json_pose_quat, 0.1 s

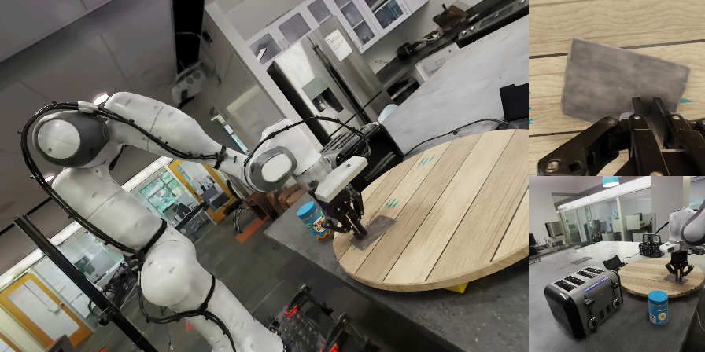R 382 -87 71, -1 -5 -100, -100 0 1, 15. Camera 112 -680 432, 27 95 -15, 72 -30 -62
{"arm": {"position": [0.382, -0.087, 0.071], "rotation": [0.021, 0.705, -0.708, 0.015], "gripper": 0.015}}

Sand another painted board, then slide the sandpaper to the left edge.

{"arm": {"position": [0.352, -0.095, 0.068], "rotation": [0.033, 0.712, -0.702, 0.005], "gripper": 0.014}}
